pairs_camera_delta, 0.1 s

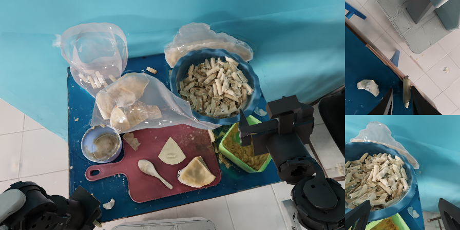R 197 -15 449, -7 -70 71, 94 -28 -18, 89. L -187 249 492, 17 50 85, -54 77 -34, 24. Camera 569, 3 -39 -92

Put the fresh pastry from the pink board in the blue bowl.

R: grip=-1 | L: position x=-1 y=+1 z=+0 grip=-15
